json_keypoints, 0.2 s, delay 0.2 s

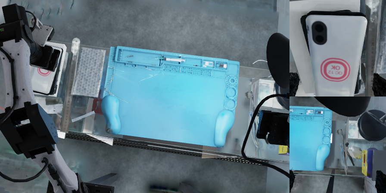R 279 -267 322, 48 2 -88, 4 -100 0, 94. L 392 403 103, 3 -1 -100, -11 -99 1, 87. Camera 135 42 1142, 18 3 -98, 14 -99 0
{"right": {"points": [221.9, -270.0, 427.6, 277.0, -210.5, 322.4, 281.4, -324.4, 322.1]}, "left": {"points": [388.1, 403.9, 222.5, 385.8, 349.8, 102.8, 398.0, 456.0, 102.3]}}

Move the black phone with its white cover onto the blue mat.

{"left": {"points": [384.8, 404.8, 199.7, 382.5, 351.0, 80.0, 394.6, 456.3, 79.4]}}
